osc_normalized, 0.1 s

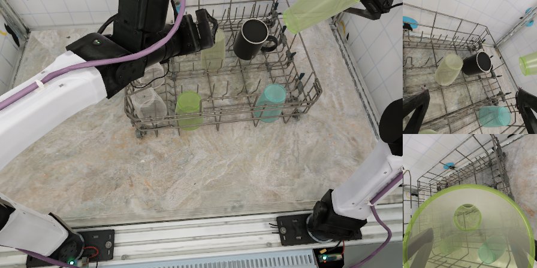R 427 -327 329, 57 45 -68, -9 -79 -60, 80. L 392 -24 288, 71 -54 -45, -29 -81 51, 95. Camera -48 -4 686, 44 -4 -90, -8 -100 0

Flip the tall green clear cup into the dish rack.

[-0.009, 0.073, 0.021, 0.065, 0.022, 0.000, -0.25, -0.030, 0.023, 0.028, -0.062, -0.013, -0.001, -1.00]
